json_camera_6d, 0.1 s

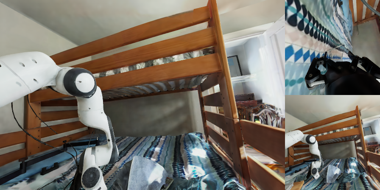R -307 545 714, -28 61 74, 4 -76 65, 89. Camera 513, -10 -99 11
{"arm": {"position": [-0.307, 0.545, 0.714], "rotation": [-0.960, -0.209, -0.184, 0.043, -0.763, 0.646], "gripper": 0.089}}

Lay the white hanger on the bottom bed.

{"arm": {"position": [-0.293, 0.502, 0.693], "rotation": [-0.962, -0.200, -0.186, 0.031, -0.755, 0.655], "gripper": 0.089}}
